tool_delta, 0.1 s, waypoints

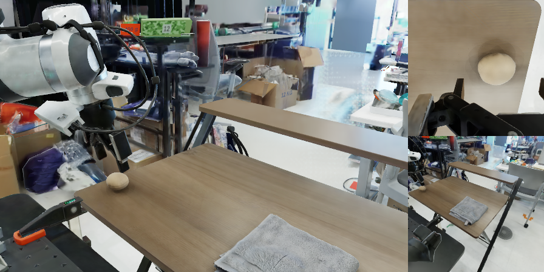R -205 338 728, 14 98 16, -71 -1 70, 89. Camera 400, 0 35 94, 100 0 0

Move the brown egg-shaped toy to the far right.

R500500496501500502499
